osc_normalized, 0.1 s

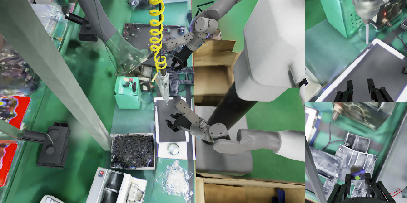R 295 -165 71, 42 20 -89, 45 -89 1, 25. L 308 121 75, 64 -47 -61, -59 -81 0, 27. Camera 364 460 893, 3 -46 -89, -100 -7 0

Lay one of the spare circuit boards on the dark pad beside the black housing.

[0.021, 0.086, 0.009, 0.010, -0.022, 0.045, 1.00, 0.046, 0.061, 0.013, 0.019, 0.003, 0.060, 0.23]
